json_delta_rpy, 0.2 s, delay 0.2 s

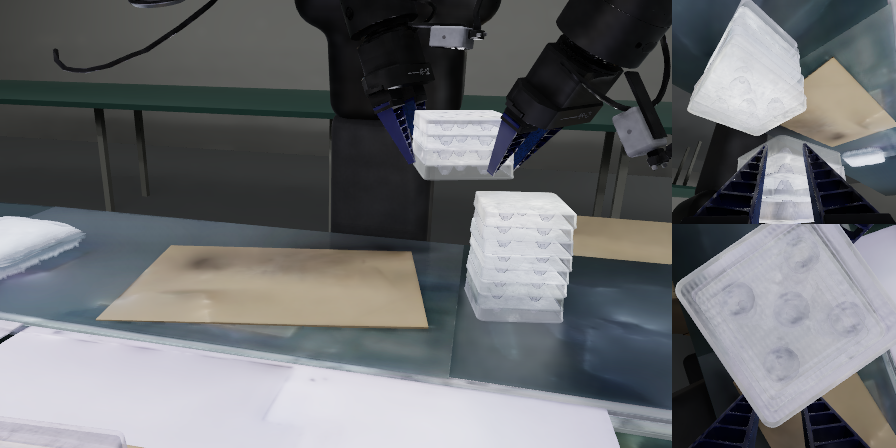R 230 69 184, 13 40 -91, 95 -32 0, 36. L 290 176 187, -29 -39 -87, 81 -59 0, 37. Camera 942 138 318, -92 -23 -31, -24 97 1

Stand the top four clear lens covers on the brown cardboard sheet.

{"right": {"position": {"x": 0.9, "y": -30.0, "z": -2.1}, "rotation": {"roll": -0.2, "pitch": -0.2, "yaw": 0.4}, "grip": 0.30}, "left": {"position": {"x": -0.4, "y": -28.7, "z": -2.2}, "rotation": {"roll": 0.1, "pitch": 0.0, "yaw": 0.9}, "grip": 0.31}}
